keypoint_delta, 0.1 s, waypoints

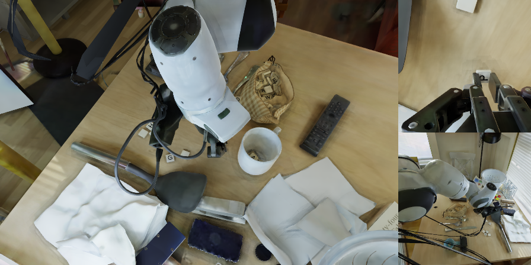R 53 564 271, 25 97 -1, 8 -1 100, 17. Camera 596, 0 88 47, 100 0 0

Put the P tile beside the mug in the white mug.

R489430510503500517501500483
